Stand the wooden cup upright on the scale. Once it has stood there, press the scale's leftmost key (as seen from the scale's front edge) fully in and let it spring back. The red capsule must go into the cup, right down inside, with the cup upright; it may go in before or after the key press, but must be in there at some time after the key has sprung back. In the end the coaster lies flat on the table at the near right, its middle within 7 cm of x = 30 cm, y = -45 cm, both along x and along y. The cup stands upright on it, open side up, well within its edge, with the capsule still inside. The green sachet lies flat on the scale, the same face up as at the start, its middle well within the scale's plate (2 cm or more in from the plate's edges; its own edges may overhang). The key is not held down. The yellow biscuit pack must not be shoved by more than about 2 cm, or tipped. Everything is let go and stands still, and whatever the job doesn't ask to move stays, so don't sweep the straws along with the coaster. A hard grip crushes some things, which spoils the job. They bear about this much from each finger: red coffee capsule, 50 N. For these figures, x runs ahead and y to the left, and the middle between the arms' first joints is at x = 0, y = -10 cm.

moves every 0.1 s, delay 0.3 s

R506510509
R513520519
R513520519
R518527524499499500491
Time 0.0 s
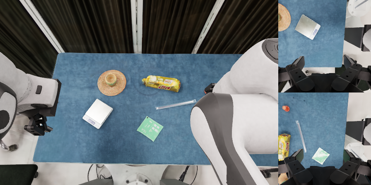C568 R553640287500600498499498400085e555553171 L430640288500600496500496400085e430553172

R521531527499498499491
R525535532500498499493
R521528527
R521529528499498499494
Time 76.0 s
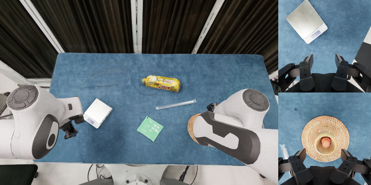C568 R575694292499600502503502400075e559546216 L435682289500600501536501407048e429546198

R506488495498501498500 L549517512499488500500
R506488495498501498500 L550517512498488499495
R506488495498502498500 L551518512498488499495
R505487495498502498500 L551518512498488499500
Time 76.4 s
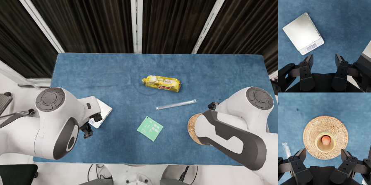C568 R575690292498600502503502400075e559546212 L449686290499600502547502412048e432545205

R505487496498502498500 L552519512498488499500
R506487496498501498500 L552519512498488499500
R506487496498501497500 L552520512499488499500
R506487496497501497500 L552520512499489500500
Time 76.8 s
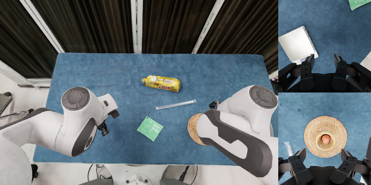C568 R575687292498600502503502400075e558545208 L463690291499600501558501418043e435546213

R507487496497502497500 L551520512499489500500
R507487497498502497500 L552520512498489500500
R507490498498502497500 L551521512499487500500
R507493498498502497500 L551522512499486500500
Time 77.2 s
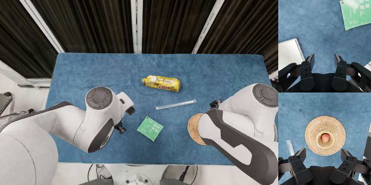C568 R575684291498600502503502400075e558545204 L477693293500600501567501426043e439547223

R507496498497501497500 L551523512499486500500
R507498498497501497500 L547525511499489500500
R507499498497501497500 L540526512499492500500
R507499498497501497500 L532525512499495500500
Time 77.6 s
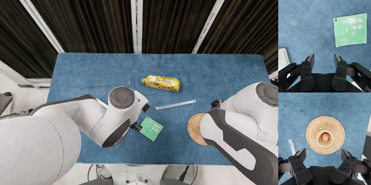C568 R575682291498600503503503400075e558545201 L492697294500600501577501436043e443550232

R506499499498502498500 L524523512499496500500
R504499501 L515523512
R503499501 L508522511
L504520510
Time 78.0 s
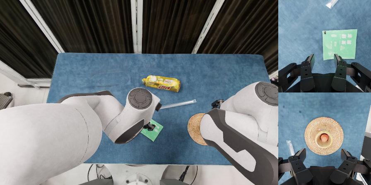C568 R576682290499600501502501400075e557545201 L502702295501600500582499442043e448554239

L502519509
L502516508
L502516508
L502516507
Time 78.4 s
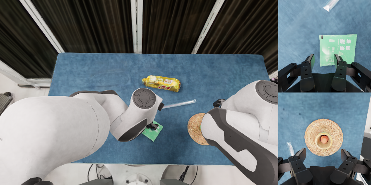C568 R577681291500600500501500400075e557545201 L504706296501600499582499443043e450557243

L502515507
L502513507
L502510508
L502508508
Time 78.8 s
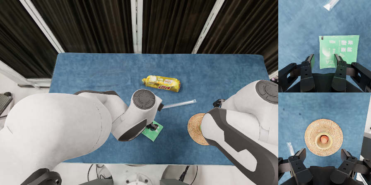C568 R577681291500600500501500400075e557545201 L504709296501600499582499443043e451558245

L502507508
L501507507
L501507507
L501506506
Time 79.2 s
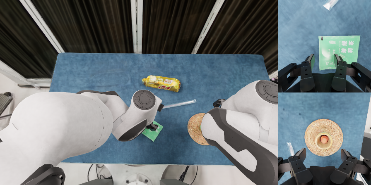C568 R577681291500600500501500400075e557545201 L504710296501600499583499444043e452559246

L501505504
L501503502
hold
hold
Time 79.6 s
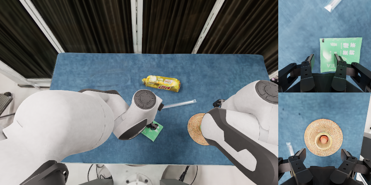C568 R577681290500600500501500400075e557545201 L504711297500600500582500443043e452560247

hold
L499498500
L499498500
L499498500
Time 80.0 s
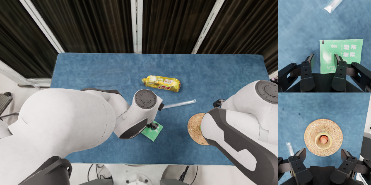C568 R577681291500600500501500400075e557545201 L505711298500600500582500443043e453560248

L499498500
L499498500
L499498500
L499498500
L499498500
L499498500
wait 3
L499500498
L499500498
L499500498500500501460
L499500498500500501460
L499500498500500501461
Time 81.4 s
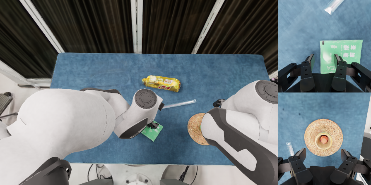C568 R577681291500600500501500400075e557545201 L505711298500600500582500443043e453560248

L499500498500500501471
L499500499500500501480
L499501498500500501490
L499500499500500500491
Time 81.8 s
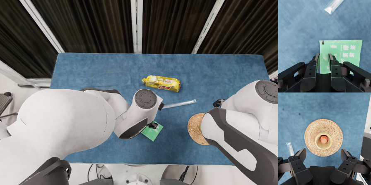C568 R577681291500600500501500400075e557545201 L505711298500600500582500443010e453560248

L500500500500500500491
L499500500499500500491
hold
hold
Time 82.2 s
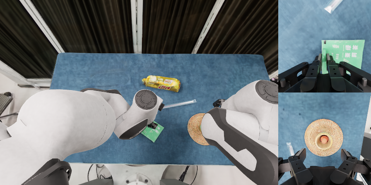C568 R577681291500600500501500400075e557545201 L504711297500600500582500443009e452560247

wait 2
L503486498
L506471497
L510450495
L513433493
L501428494
L487429495
L469449499
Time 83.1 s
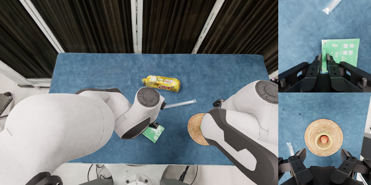C568 R577681291500600500501500400075e557545201 L507702296499600499583500444009e450556240

L455469501
L449485502
L462495501
L464499502
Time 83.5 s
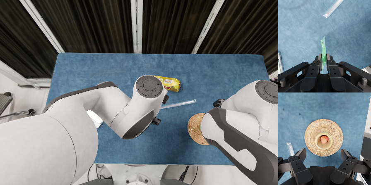C568 R577681291500600500501500400075e557545201 L502684296499600500583501444009e444549227

L464499503
L459499505
L468499505
L466499506
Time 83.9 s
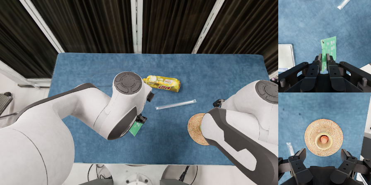C568 R577681291500600500501500400075e557545201 L489683297498600499583501444009e440547221

L464500507502502498491
L459500508502502498491
L469500507502501498491
L469503512503501498491
